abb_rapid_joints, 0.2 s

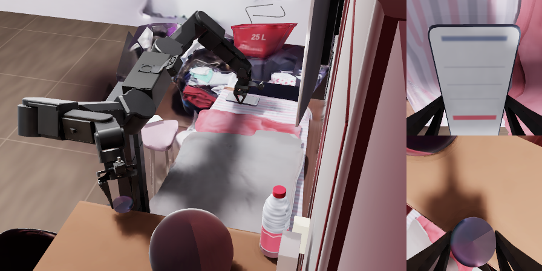R joints -55 130 44 -104 -105 -43 65, 253 -680 528, 33 -55 -77, -85 -52 1, 54. L joints 67 -82 -110 75 87 -12 -47, 387 591 59, -1 1 -100, -12 -99 -1, 75. Torso joints 60. Base. Camera 664 -1577 1478, -17 78 -61, 98 22 0
T_ROB_R: MoveAbsJ [-54.7,130.3,43.7,-104.4,-105.1,-43.0,65.5], vmax, fine, tool0;
T_ROB_R: g_MoveTo 53.6;
T_ROB_L: MoveAbsJ [67.3,-82.2,-110.4,75.1,87.4,-12.5,-47.0], vmax, fine, tool0;
T_ROB_L: g_MoveTo 74.5;
Set_torso [60.0];
Set_base [0.0,0.0,0.0];

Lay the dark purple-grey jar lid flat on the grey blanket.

T_ROB_R: MoveAbsJ [-55.2,130.3,43.3,-105.5,-105.6,-39.0,65.5], vmax, fine, tool0;
T_ROB_R: g_MoveTo 12.1;
T_ROB_L: MoveAbsJ [67.6,-82.6,-110.2,79.9,87.3,-7.3,-47.5], vmax, fine, tool0;
T_ROB_L: g_MoveTo 33.2;
